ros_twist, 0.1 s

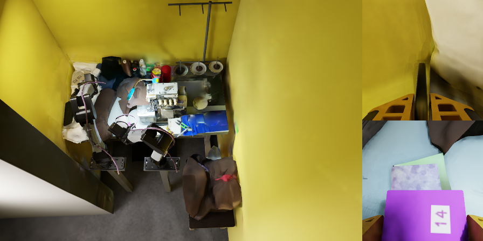R 206 68 43, 65 24 -72, 35 -94 1, 71. L 364 399 97, -10 86 -51, 3 -51 -86, 10. Camera -442 -283 1421, 45 1 -89, 1 -100 -1

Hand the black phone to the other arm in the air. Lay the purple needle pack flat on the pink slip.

right_twist: {linear: {x: 0.004, y: 0.009, z: 0.021}, angular: {x: 0.00, y: -0.09, z: -0.01}}
right_gripper: {position: 0.060}
left_twist: {linear: {x: 0.000, y: 0.000, z: 0.000}, angular: {x: 0.00, y: 0.00, z: 0.00}}
left_gripper: {position: 0.000}
